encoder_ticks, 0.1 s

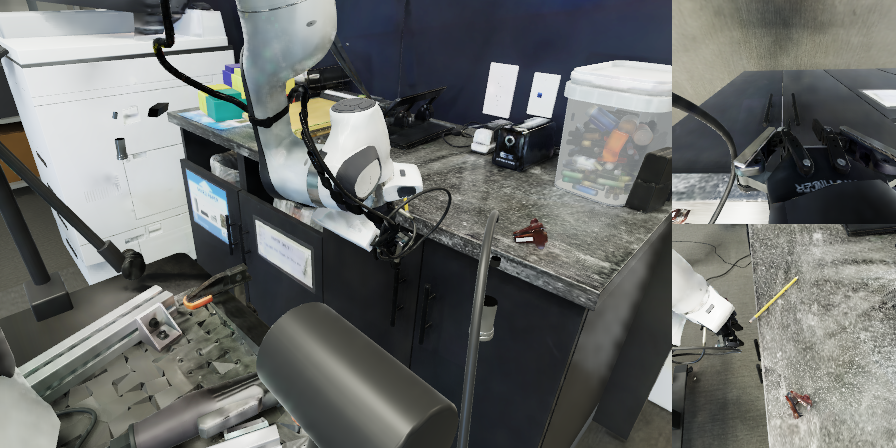R joints 11 51 -3 -111 -6 181 13, 653 103 -84, 31 2 -95, -6 100 0, 44. Camera 87 -401 401, 57 67 -48, 76 -65 0
2174,2633,2016,790,1983,4108,2192,44

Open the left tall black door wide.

2184,2644,2006,801,1987,4121,2200,44
